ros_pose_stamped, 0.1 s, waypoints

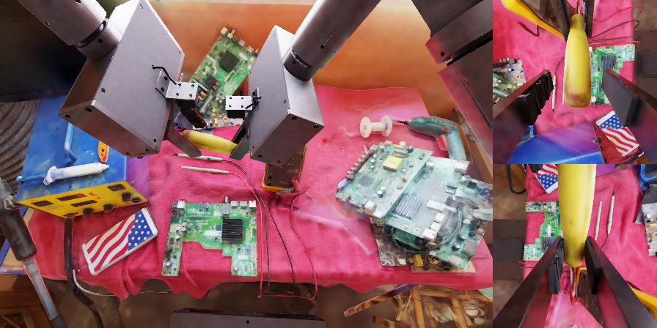R 499 21 193, -12 46 -88, 99 6 -11, 19. L 500 88 224, 0 -34 -94, -100 1 0, 49. Camera 294 -10 529, 46 4 -89, 4 -100 -2
right_pose: {position: {x: 0.4991, y: 0.0207, z: 0.1933}, orientation: {x: -0.675, y: -0.697, z: -0.125, w: 0.208}}
right_gripper: {position: 0.0189}
left_pose: {position: {x: 0.5001, y: 0.0876, z: 0.2237}, orientation: {x: 0.693, y: -0.700, z: 0.122, w: 0.124}}
left_gripper: {position: 0.0489}

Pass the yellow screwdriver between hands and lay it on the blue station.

right_pose: {position: {x: 0.4993, y: 0.0211, z: 0.1926}, orientation: {x: -0.675, y: -0.697, z: -0.125, w: 0.208}}
right_gripper: {position: 0.0000}
left_pose: {position: {x: 0.5002, y: 0.0856, z: 0.2177}, orientation: {x: 0.692, y: -0.701, z: 0.122, w: 0.123}}
left_gripper: {position: 0.0074}
